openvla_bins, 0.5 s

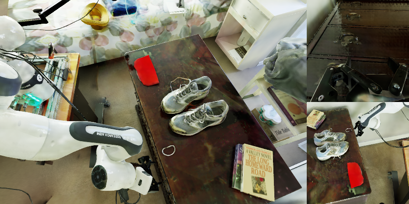R 19 336 784, 55 30 78, -30 -80 52, 89. Camera 731, -1 -46 -89

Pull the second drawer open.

144 171 147 129 130 128 254
